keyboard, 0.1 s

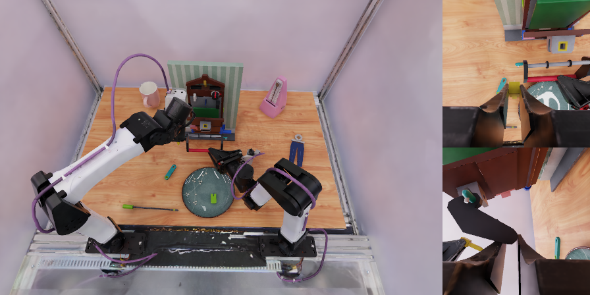R -15 788 441, -47 7 88, -2 100 -9, 13. L -131 659 447, 4 69 73, 100 3 -8, 14. Camera 917, 2 86 50, 100 -2 0

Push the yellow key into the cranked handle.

R> x13 L> d11 r6 w4 i4 x14
